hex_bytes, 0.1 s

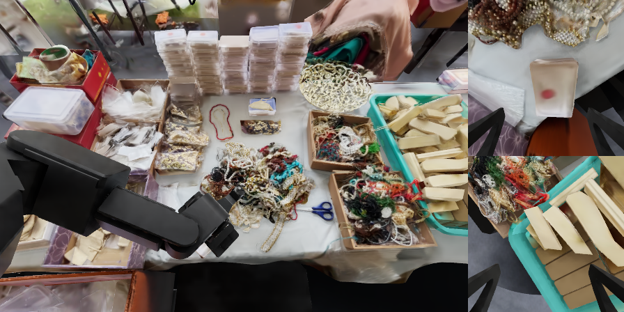R 597 437 200, -27 96 -5, 57 20 80, 99. L -73 549 112, -12 99 9, 70 15 -70, 93. Base. Camera 648, -1 87 50, 100 1 0

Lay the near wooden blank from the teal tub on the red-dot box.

8118098257A98268E40007A579D75E7318F28B20F08008007FD
